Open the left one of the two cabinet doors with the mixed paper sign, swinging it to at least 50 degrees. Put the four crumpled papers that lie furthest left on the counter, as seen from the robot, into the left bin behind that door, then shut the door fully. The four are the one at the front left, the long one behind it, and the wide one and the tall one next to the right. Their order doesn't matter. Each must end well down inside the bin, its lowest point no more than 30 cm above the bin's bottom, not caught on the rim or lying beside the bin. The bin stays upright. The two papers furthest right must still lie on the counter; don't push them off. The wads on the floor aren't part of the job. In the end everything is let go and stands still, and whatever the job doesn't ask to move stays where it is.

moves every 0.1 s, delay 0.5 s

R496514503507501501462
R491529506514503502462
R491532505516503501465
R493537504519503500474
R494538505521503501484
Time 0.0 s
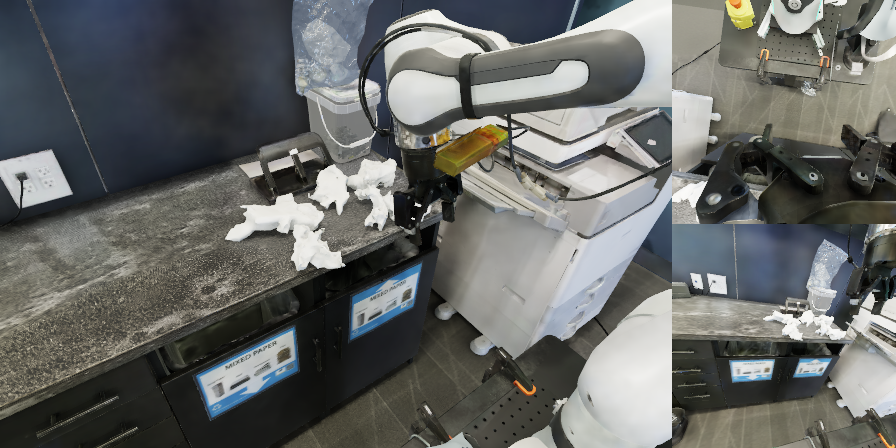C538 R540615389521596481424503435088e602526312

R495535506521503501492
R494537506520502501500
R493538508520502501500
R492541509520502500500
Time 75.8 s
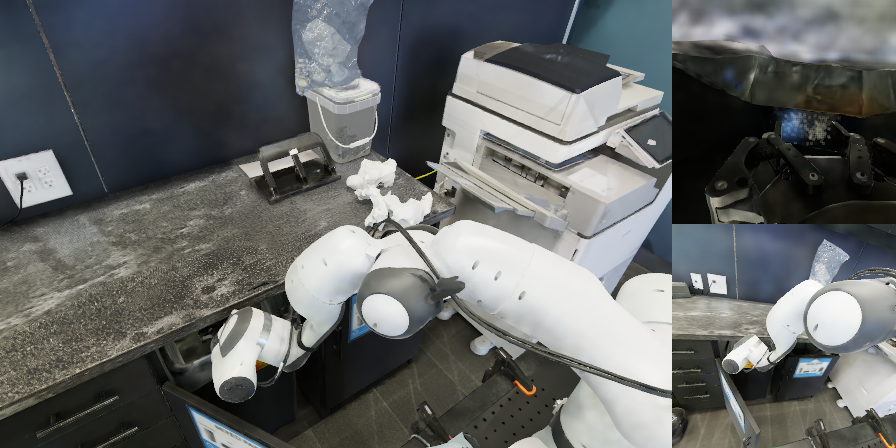C538 R422718436469538587409515461074e524611361

hold
hold
hold
hold
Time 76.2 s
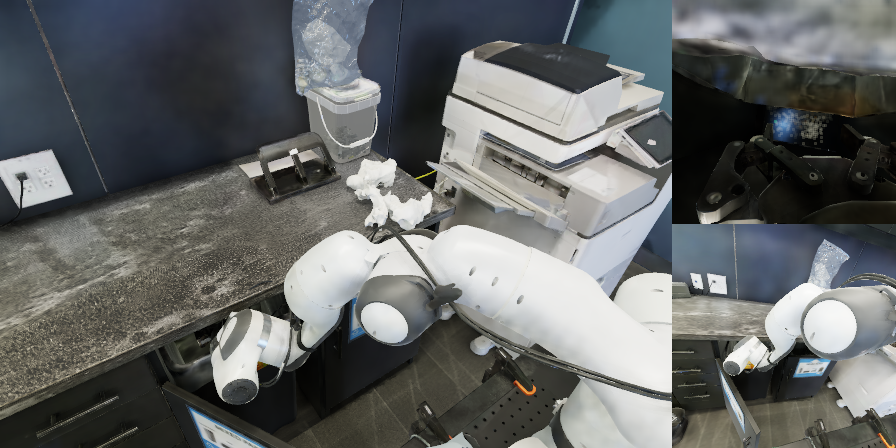C538 R420719435467537587410515459087e524612360

hold
hold
hold
hold
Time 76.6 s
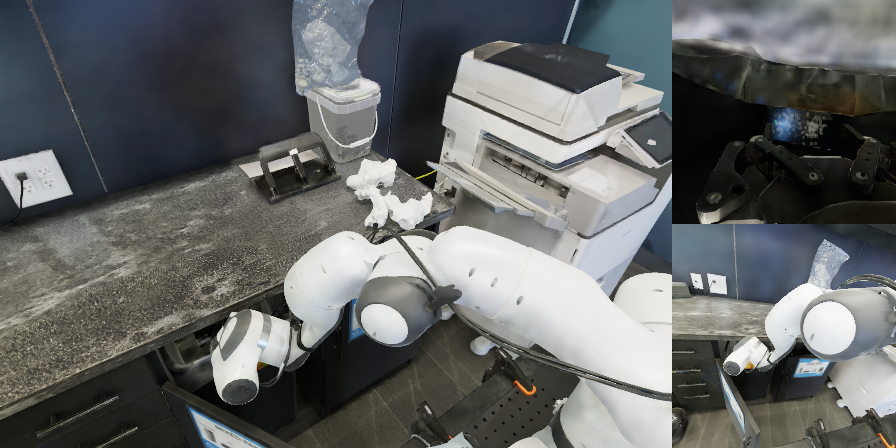C538 R420719435466537587410514459087e524612360

hold
R516498497499501500487
R530495494499503499487
R544492492500504498490
R539488493501504498500
R543482492501504498500
R547479491501504498500
R553477490501504498500
R544479491501503498500
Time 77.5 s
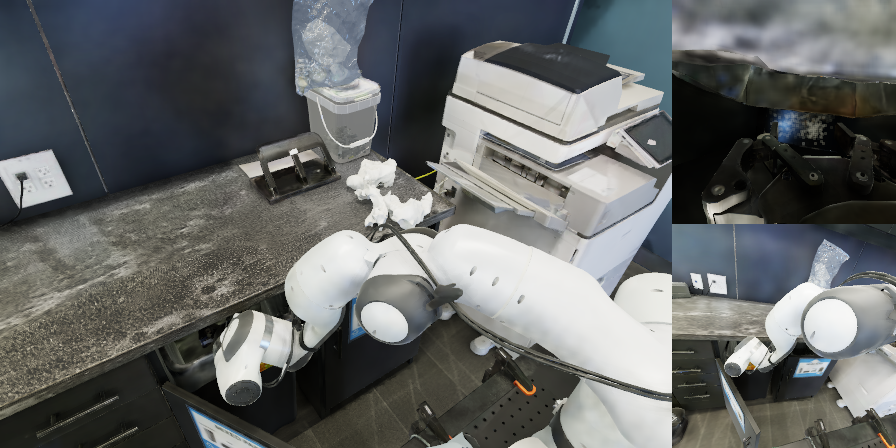C538 R424721434467538586409514460073e524609361

R546476491501503498500
R547474491502503498500
R552472490502503498500
R542475491
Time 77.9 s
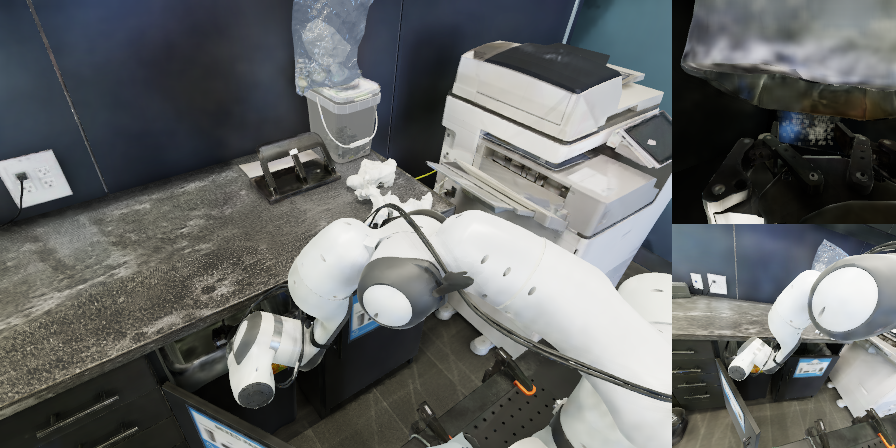C538 R434719433471539587408515463073e524600361

R542472491
R543469491501501498500
R548466491
R539470492e519460503
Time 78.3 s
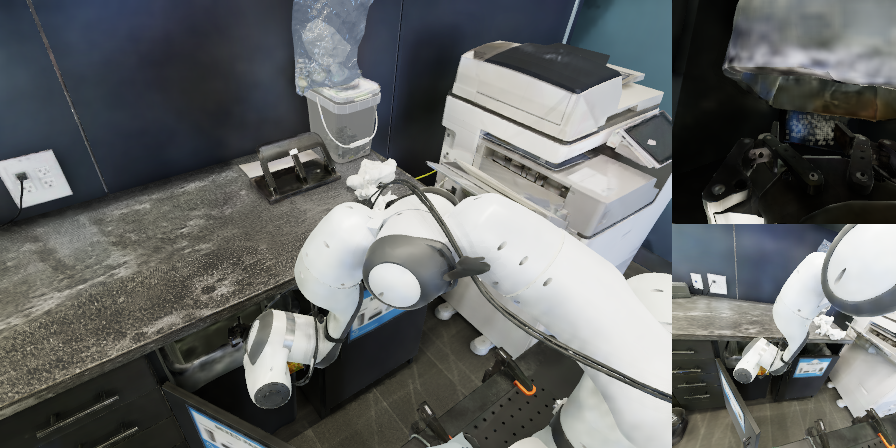C538 R446715431474539588408516465073e526590361

R546462492501501498500e525452503
R553455491
R561447493500502498500
R566440494500503499500
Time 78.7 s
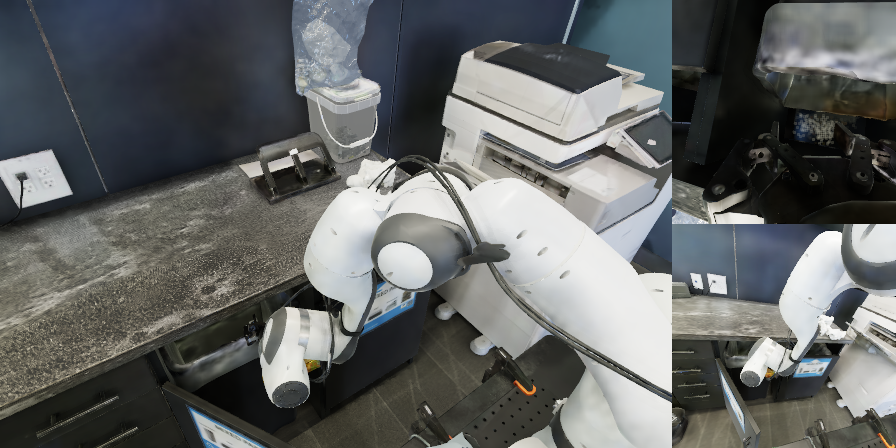C538 R456711430476540588407517467073e528581361

R549450494
R548449500499505501500e542449496
R549450505498508502500e545452496
R553448516496513504500
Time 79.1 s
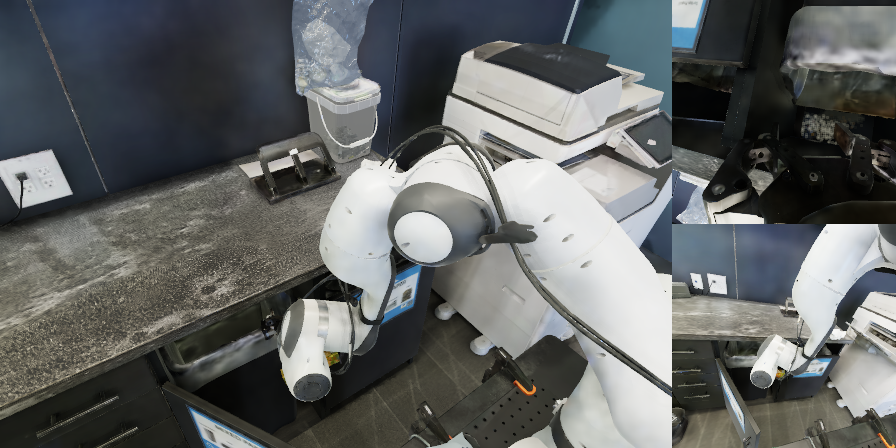C538 R469704429478541588407519468073e534570361

R557445525495518505500
R552446530494522507500
R546449533494523508500
R537456532495522508500
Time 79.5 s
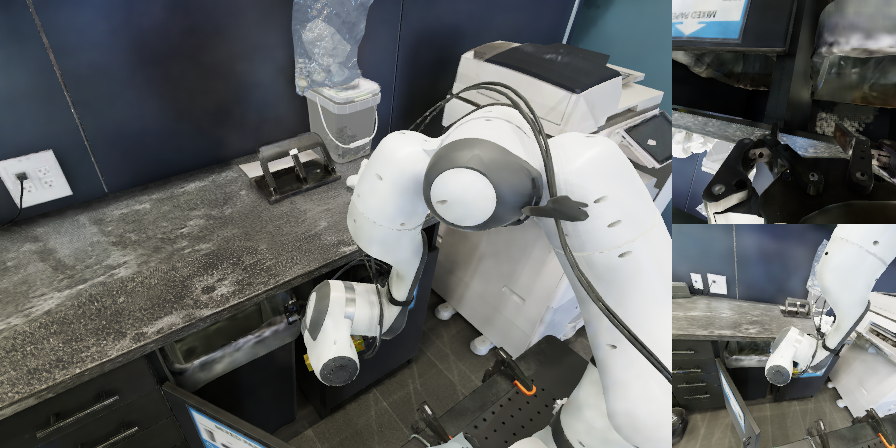C538 R483691431482542589406518472073e544556360

R532463531495520507500
R523472525496516505500
R520475526496516505500
R519476529496517505500
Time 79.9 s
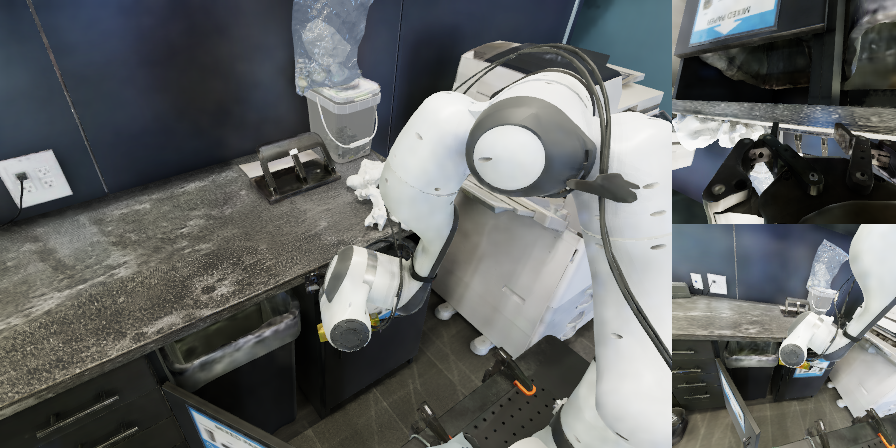C538 R498678441496545589401509492073e555547360

R516478527496515505500
R517476530497516505500
R517476529497515505500
R517477528497515504500
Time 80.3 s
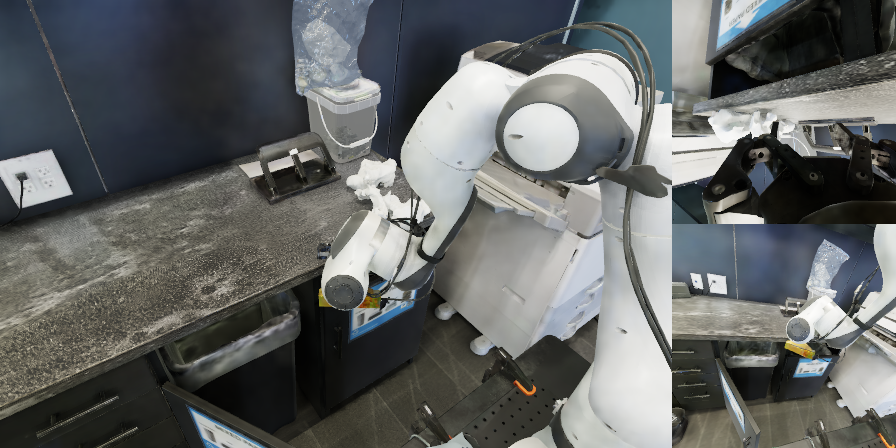C538 R507669450508547588400501509073e561543359

R511483519497510503500
R509486515497509502500
R508488512497508501500
R508488512497507501500
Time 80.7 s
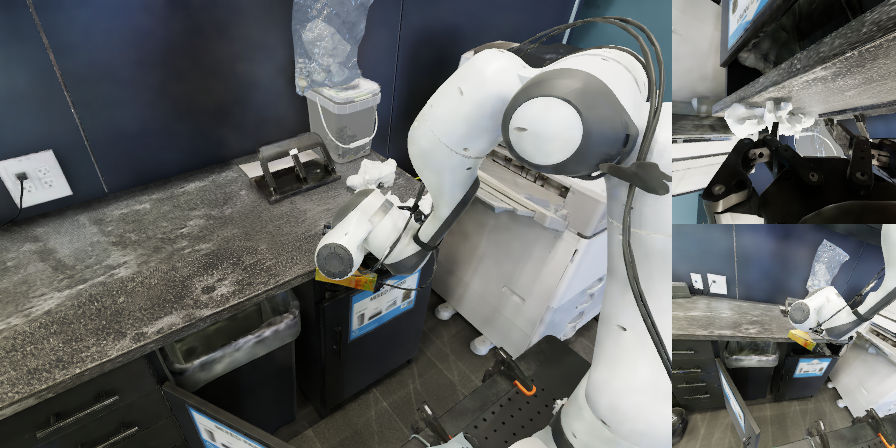C538 R513663460520550584404493527073e564542360

R507489511497506500500
R507490510497506500500
R506492508497505499500
R505492507497505499500
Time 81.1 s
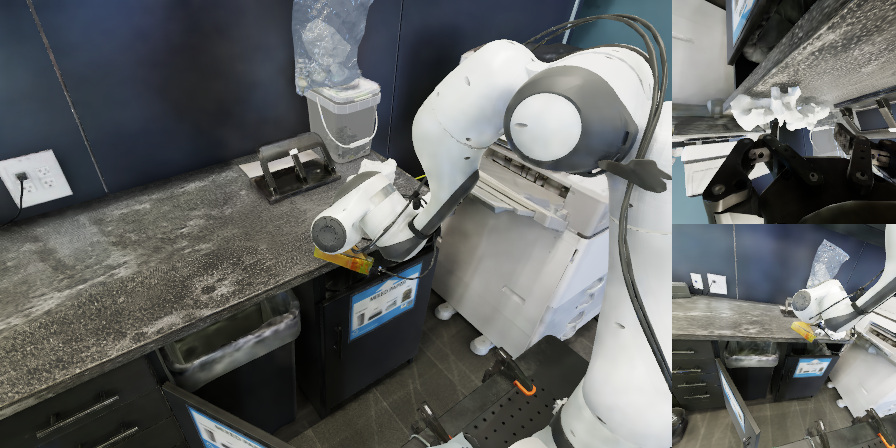C538 R517659466526551582408489537073e565542361

R504493506497504499500
R505493506497504499500
R504494505497504498500
R503496503497503498500
